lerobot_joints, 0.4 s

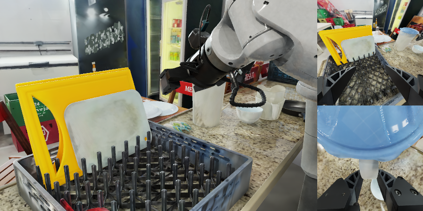R joints -109 59 100 -117 133 36 5, 406 -198 182, 29 18 -94, 52 -85 0, 26. L joints -8 51 -20 -125 -69 49 -57, 254 411 316, 75 -31 -58, -38 -93 0, 90. Camera -83 866 460, 64 -71 -31, -74 -67 1
{"right_j1.pos": -108.7, "right_j2.pos": 58.9, "right_j3.pos": 100.2, "right_j4.pos": -116.8, "right_j5.pos": 133.0, "right_j6.pos": 36.0, "right_j7.pos": 4.7, "right_grip.pos": 29, "left_j1.pos": -8.1, "left_j2.pos": 51.1, "left_j3.pos": -20.2, "left_j4.pos": -125.1, "left_j5.pos": -68.5, "left_j6.pos": 49.0, "left_j7.pos": -56.6, "left_grip.pos": 100}

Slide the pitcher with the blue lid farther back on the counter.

{"right_j1.pos": -119.0, "right_j2.pos": 57.1, "right_j3.pos": 101.9, "right_j4.pos": -99.7, "right_j5.pos": 112.3, "right_j6.pos": 36.8, "right_j7.pos": 24.4, "right_grip.pos": 0, "left_j1.pos": -8.1, "left_j2.pos": 51.1, "left_j3.pos": -20.2, "left_j4.pos": -125.1, "left_j5.pos": -68.5, "left_j6.pos": 49.0, "left_j7.pos": -56.6, "left_grip.pos": 100}
